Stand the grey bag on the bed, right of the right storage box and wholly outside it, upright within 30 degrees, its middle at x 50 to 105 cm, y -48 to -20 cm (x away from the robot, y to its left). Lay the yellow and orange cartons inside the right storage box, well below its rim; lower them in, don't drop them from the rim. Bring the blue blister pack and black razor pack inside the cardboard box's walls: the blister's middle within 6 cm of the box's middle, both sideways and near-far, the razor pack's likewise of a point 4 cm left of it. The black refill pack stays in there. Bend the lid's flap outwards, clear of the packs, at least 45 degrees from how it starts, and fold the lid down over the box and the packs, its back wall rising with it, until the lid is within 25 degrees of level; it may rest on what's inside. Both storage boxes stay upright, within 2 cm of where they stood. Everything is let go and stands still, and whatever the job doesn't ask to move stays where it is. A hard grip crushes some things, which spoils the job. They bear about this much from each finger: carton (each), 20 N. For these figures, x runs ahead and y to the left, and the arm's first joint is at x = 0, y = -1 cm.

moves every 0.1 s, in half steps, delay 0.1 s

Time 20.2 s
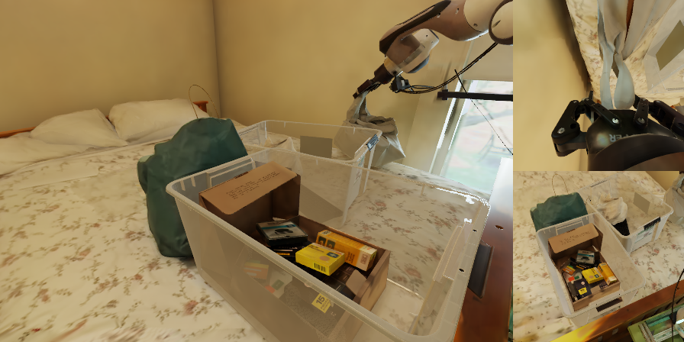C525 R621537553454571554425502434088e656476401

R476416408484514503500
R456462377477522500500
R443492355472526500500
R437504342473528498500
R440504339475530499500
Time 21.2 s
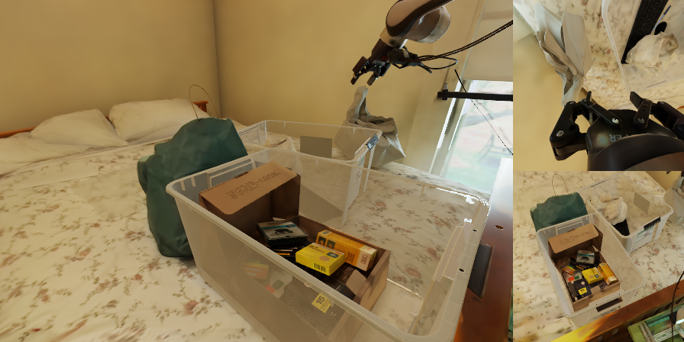C525 R602527507473586544408491461088e664458370

R446494341476532502500
R446490341474532501500
R447488344475532499500
R445490348475532499500
R444492351477532500500
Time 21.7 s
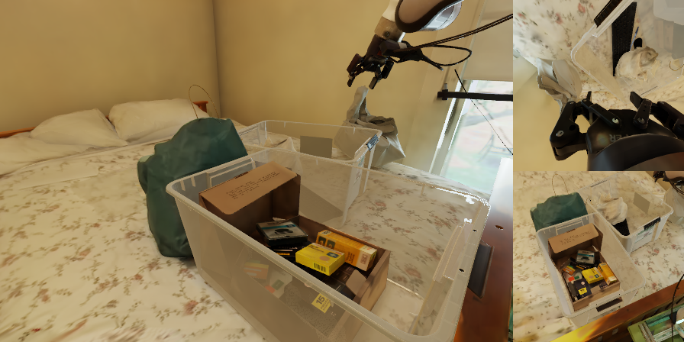C525 R591527481481592535403488479088e671454360

R443496355477532498500
R442500357477532498500
R439504360475532497500
R435508363476532495500
R433512364476532495500
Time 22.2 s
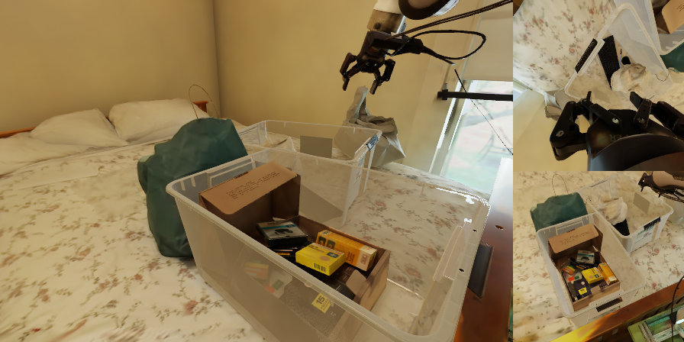C525 R579528451488597522401488501088e674454354

R428516367475534497500
R421518366473534498500
R415522366472534500500
R411524367470534500500
R405528369470534500500
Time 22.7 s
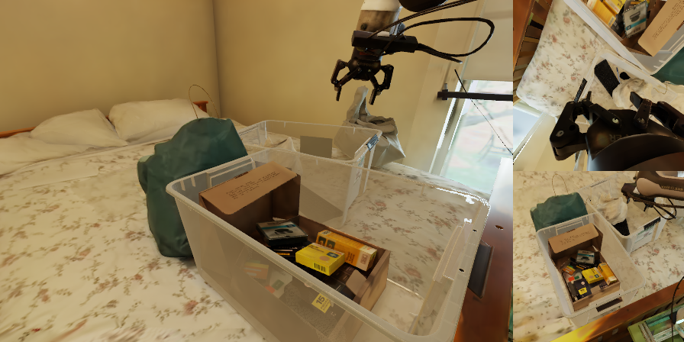C525 R567533425494599511403492521088e671454352

R401528370468534499500
R398526371469532497500
R397524370469532497500
R395524369467534496500
R395524368467534496500
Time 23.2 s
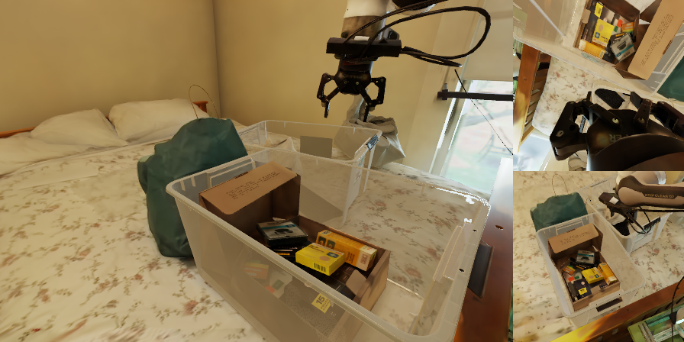C525 R554539403496600499407497538088e665454353

R395524368467534496500
R397526368467534496500
R397528368467534496500
R404540379467532498500
R410550390467534498500
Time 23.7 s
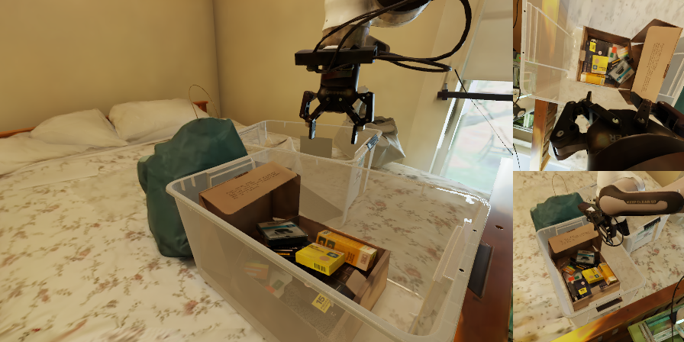C525 R540546376497598482417508556088e655456354

R421570409472528500500
R431584421480520501500
R446596438486514503500
R459604449489510502500
R474608461490508503500
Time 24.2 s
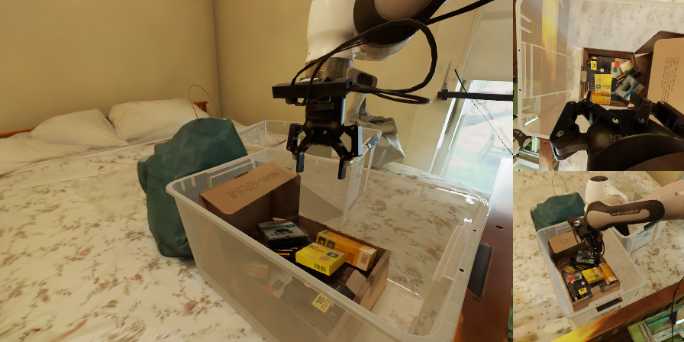C525 R532562363497597474423514562088e647459356

R481608470492508504500
R486612474492508505500
R488614474492506505500
R489602477492504505500
R488588481493504506500
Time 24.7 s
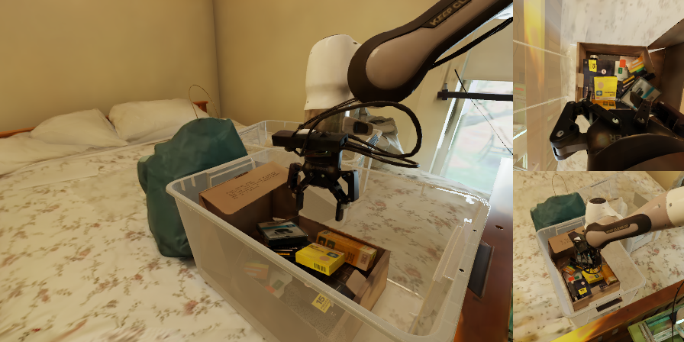C525 R534583360497596473424515563088e640462358

R483564483493504506500
R480546484493504506500
R478524485493504506500
R477512487493504506500
R476504489493504506500
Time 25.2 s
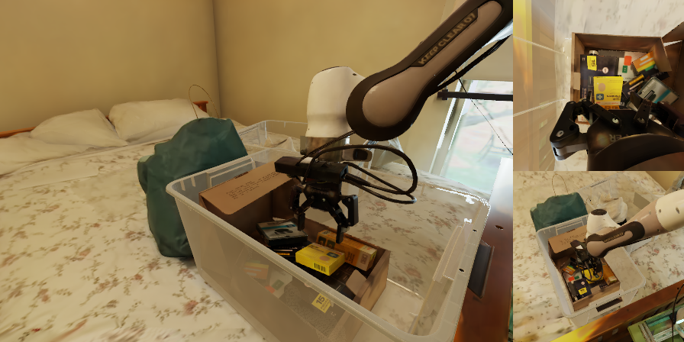C525 R535592359497596474424515564088e636464359

R476500489493504506500
R478500490492504505500
R479500488492504505500
R482502491494502504500
R485502494
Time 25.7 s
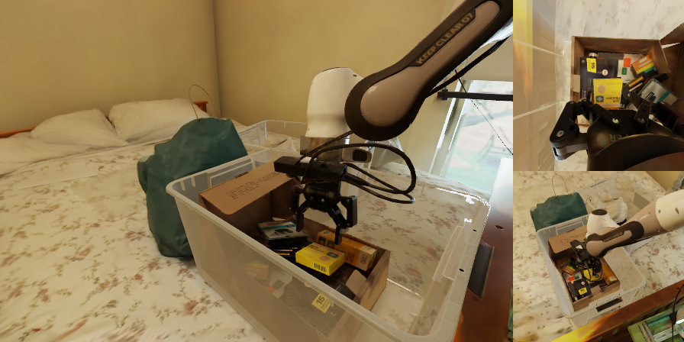C525 R533592357494596471425515564088e636464359

R488502498
R491500501
R492498504
R495498502
hold
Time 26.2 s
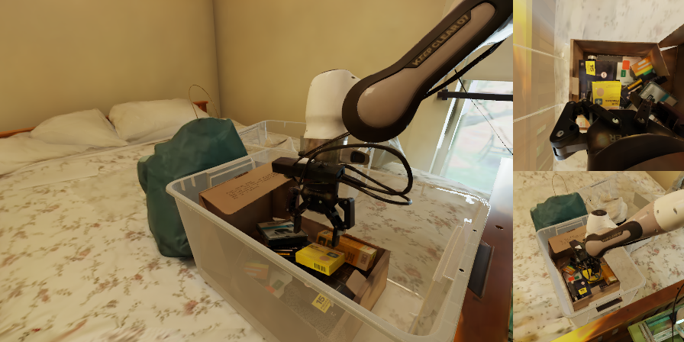C525 R532592357493595471425514564088e635465359

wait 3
R504500500
R504500501
R504500501
R504500501
R504500500
R504500500
R504500500
hold
hold
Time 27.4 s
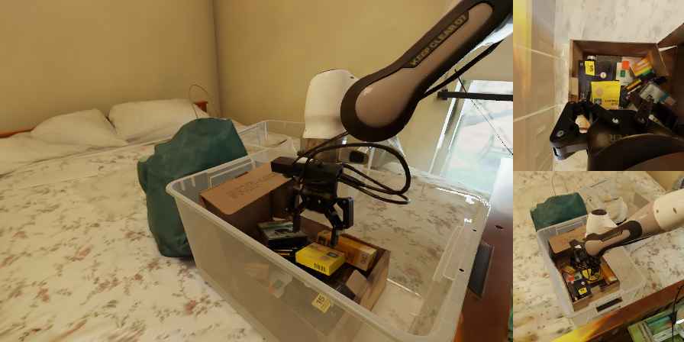C525 R532592357494595471425515564088e635465360

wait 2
R506510502
R509520503497498501500
R512526502
R510524502
R508524501499498504500
R507520498
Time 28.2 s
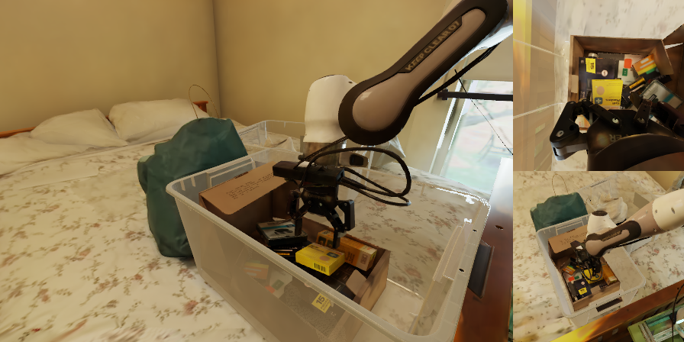C525 R533595358495595469424517562088e634466360

R507520498498498506500
R506522500500500506500
R506524502499500508500
R503522503500502506500
R502516501502502507500
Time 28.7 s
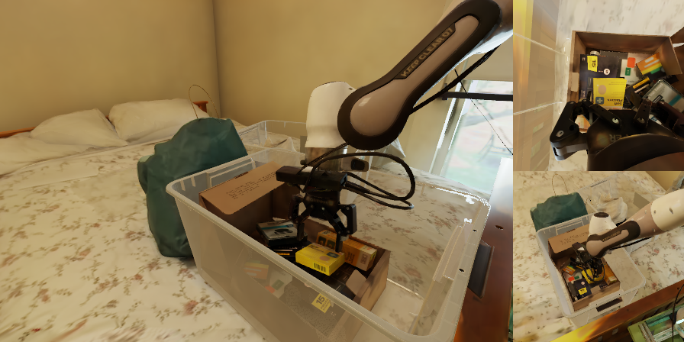C525 R535598358495594467422517560088e633466361

R499510502502502505500
R498506499502502505500
R498504499502502505500
R497504501502502505500
R500504500
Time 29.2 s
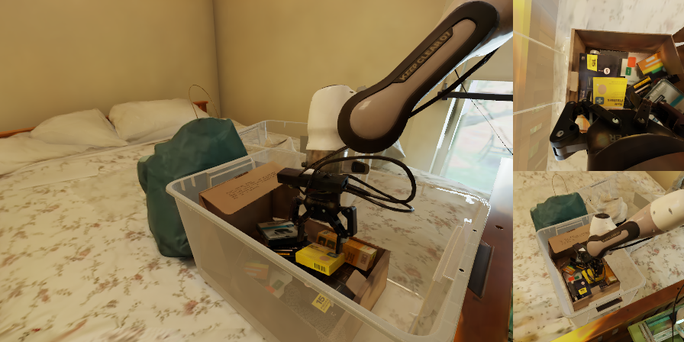C525 R535599358494594467422516561088e633467361

hold
hold
hold
hold
R500496500
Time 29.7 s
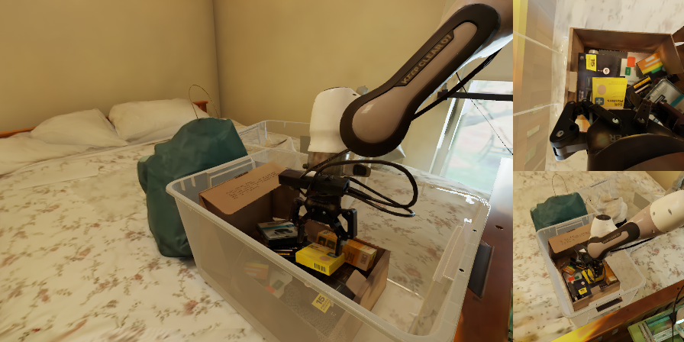C525 R535600358493594468422515561088e633467361

R500496500
R500496500
R500496500
R500496500
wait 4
R503508499
R505516498
R505522498
R501520498
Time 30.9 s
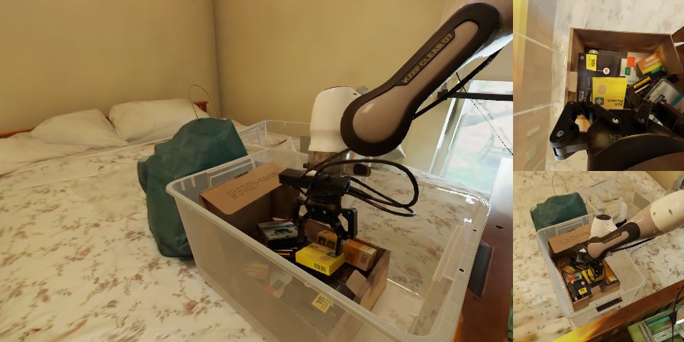C525 R535600358493594468422515561088e633466361

R498522499
R496526499
R494530498
R494532498
R492528499
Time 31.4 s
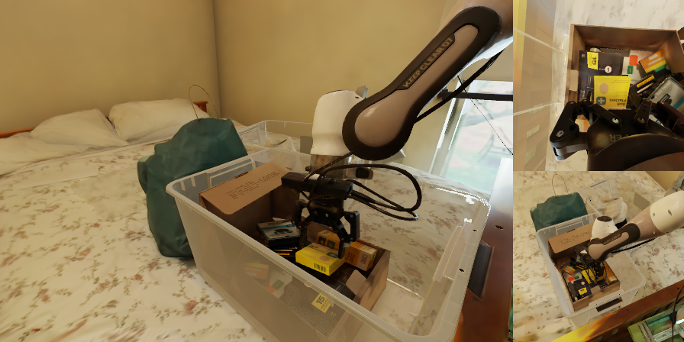C525 R536602358493594468422515561088e633467361

R492522499
R490518498
R490516498
R489514500
R489514500
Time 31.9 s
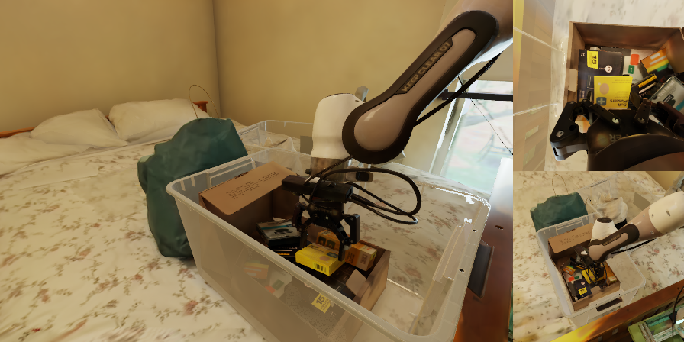C525 R537603358493594468422515561088e632467362

R492514499
R492510499
R492506499
R492500499
R492498499
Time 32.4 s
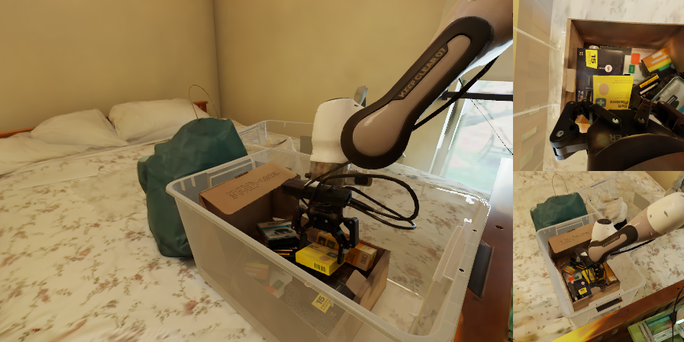C525 R536605358493594468422515561088e631468362

R494496500
hold
hold
hold
R503500499
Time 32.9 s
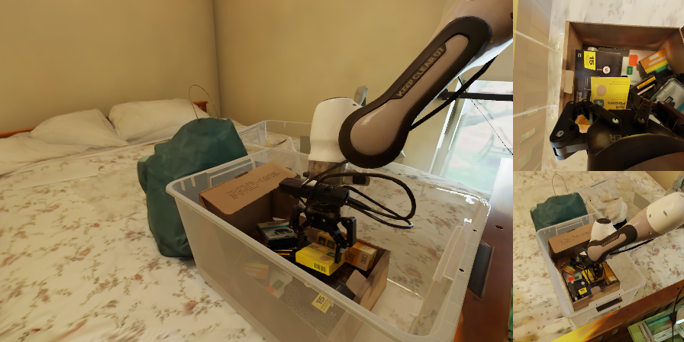C525 R535605357493594468422515561088e630468362

hold
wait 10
R502500501500502500489
R502500501500500500489
R503500499500500500491
R503500499
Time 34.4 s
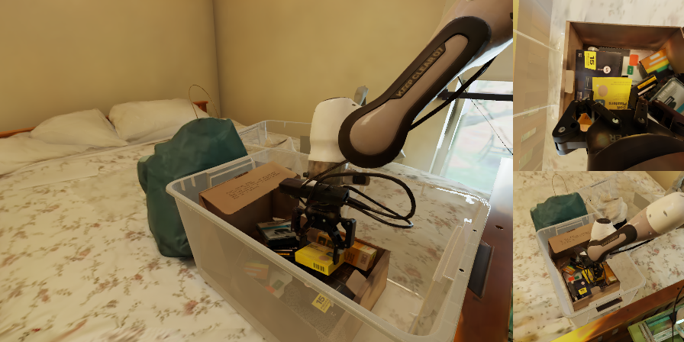C525 R535605358493594468422515561078e630468362

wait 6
R500484500
R497468501
R494434504
R490404509
R491414512
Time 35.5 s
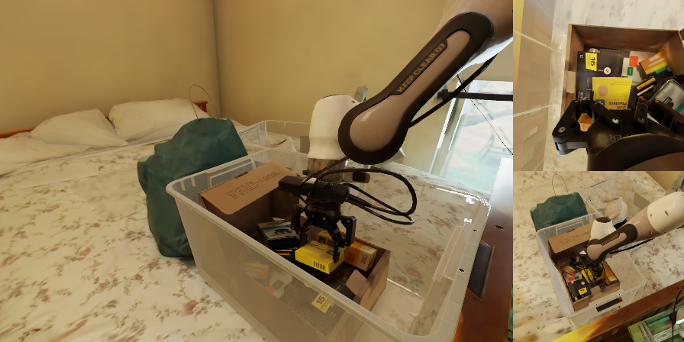C525 R534601357493594467422516560078e632467361

R496438511
R503468510
R505488508
R505498508
R504500506
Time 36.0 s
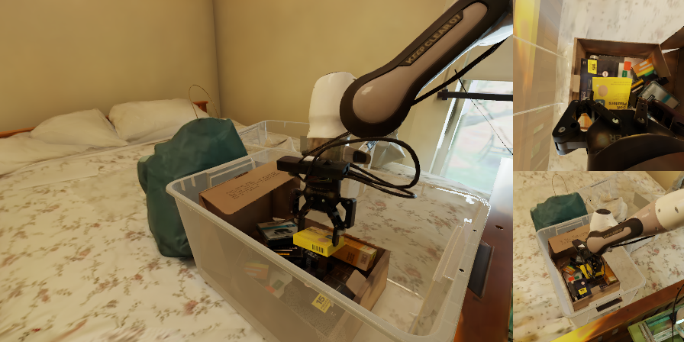C525 R534593358492594467422515561078e636465360

R502500505
hold
hold
hold
hold
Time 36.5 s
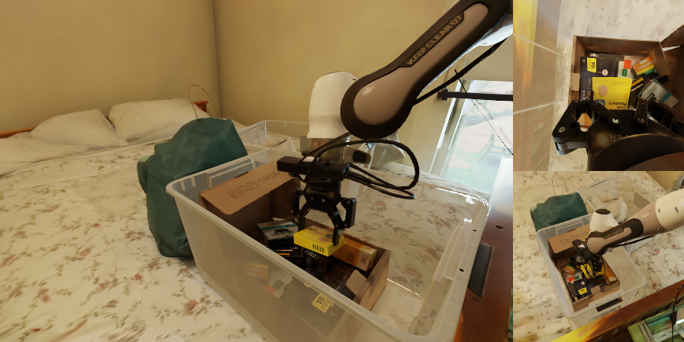C525 R534593359493594468422515561078e637464360

R500450504503500499500
R502402507505500498500
R500358511507500498500
R498334510507500498500
R501334515507498498500
R502344518507498498500
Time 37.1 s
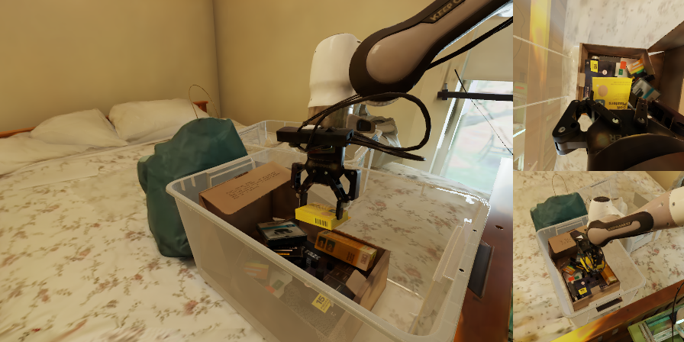C525 R534571361495596472422514561078e645460357

R505370534507498498500
R505390549507498498500
R510416570507498498500
R512434588506498496500
R517458609506498496500
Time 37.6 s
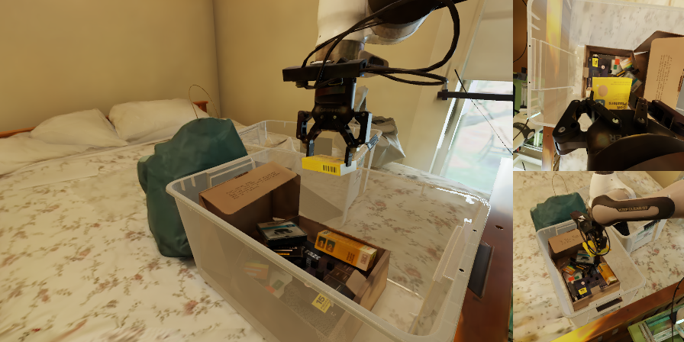C525 R538548370496597478422511562078e654457355

R520474625505496498500
R522490638505494498500
R525498646505492498500
R524504648505492498500
R521508651503492497500
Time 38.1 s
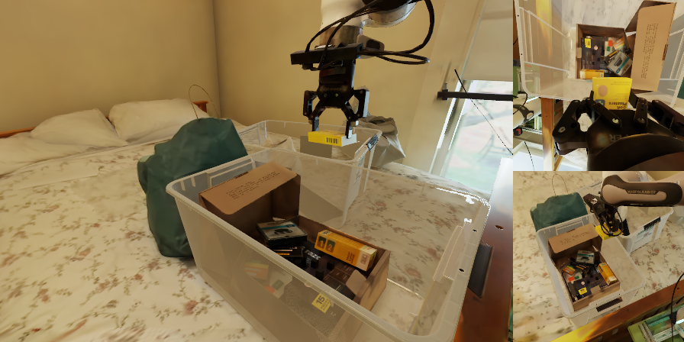C525 R546543396499599483423510563078e655457358

R517512651503490497500
R514514652503490497500
R513514654505490498500
R513514654505490498500
R515512657505490498500
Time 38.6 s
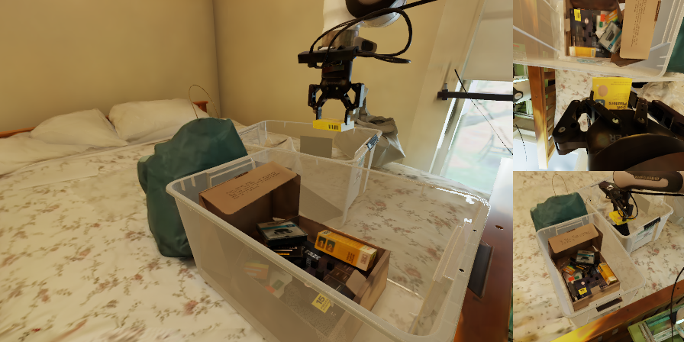C525 R553543421501599487423508563078e652458364

R515512657503490497500
R514512659503490497500
R513514661505490498500
R513516662505490498500
R512518664505490498500
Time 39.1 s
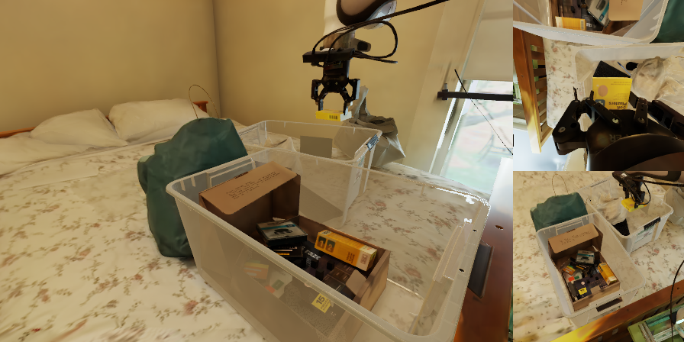C525 R562543452503600493422507563078e647463374

R511522660503490497500
R510526657505490498500
R505544643506490496500
R501560630506490496500
R497584606503490497500
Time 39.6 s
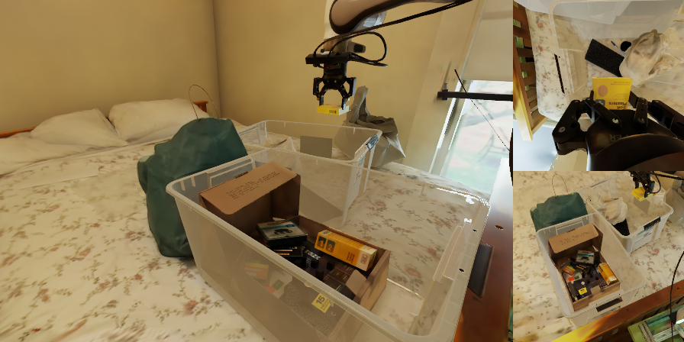C525 R569544476505600497422505563078e641470384

R492602591501490498500
R489626571500490500500
R483644558501492503500
R478662541500492504500
R480674527500492504500
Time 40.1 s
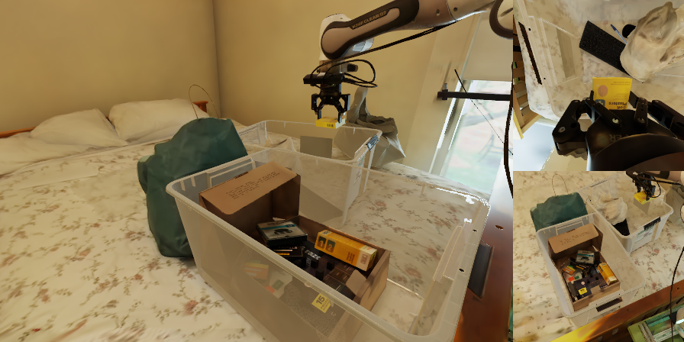C525 R571564489508600498422508562078e636480393

R482682515500492506500
R484682509500492506500
R483670505499494508500
R482660502499494508500
R481650499498494510500
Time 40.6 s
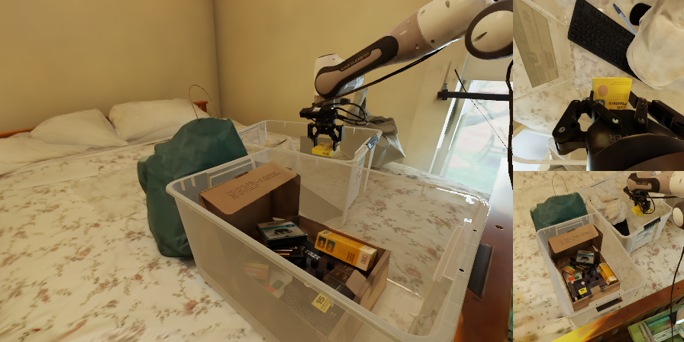C525 R571593491510599499421509561078e631488398

R479646499498494510500
R480646497498496510500
R480646497498496510500
R480632497497496509500
R479618499497496509500
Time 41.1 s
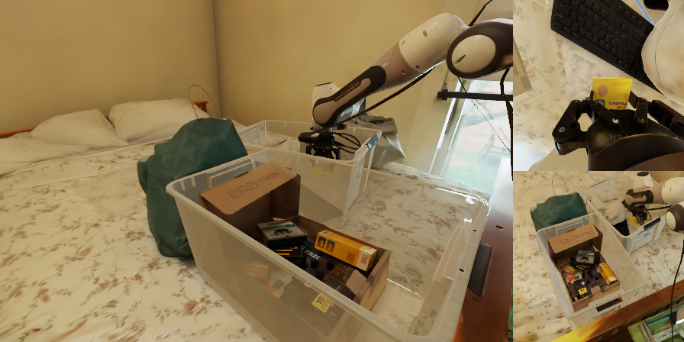C525 R571613491510599499421509561078e627496401

R477592500498496510500
R475574504498496512500
R475558506498496512500
R475552506498496512500
R475542506498496510500
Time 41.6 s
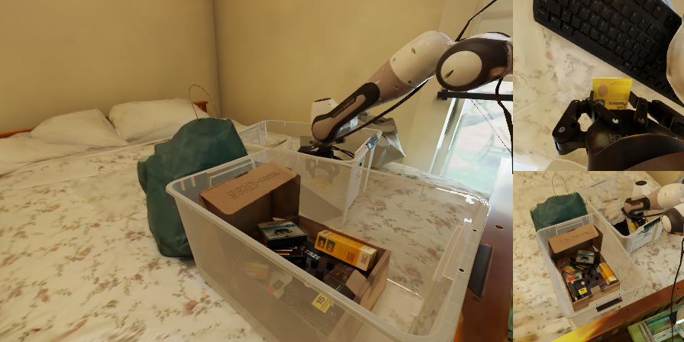C525 R572626490510599499421509561078e625502404

R475536504498496510500
R477532504498496510500
R477530504498496510500
R478530502498496510511
R478530502497496509511
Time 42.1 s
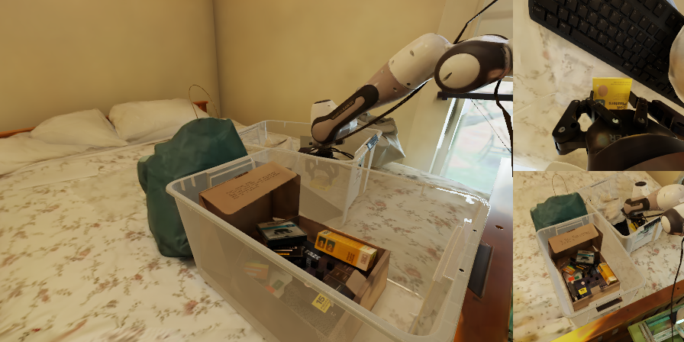C525 R571627490509600499421508560080e625504404

R482528502497498509509
R488522504498498506500
R494512504
R499502504
R500496500
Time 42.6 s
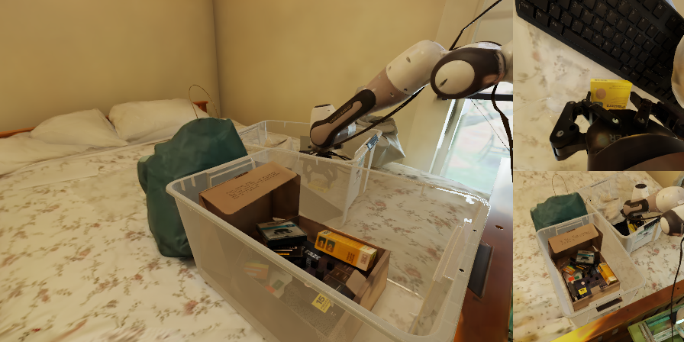C525 R569631491506600498420506559089e625506405

R499494497
R501494496
R502496494
R504496495
R504496495
R504496495
R504496495
R504496495
R504496495
R504496495
R504496495
R504496495
R504498495
R504498495
R504498495
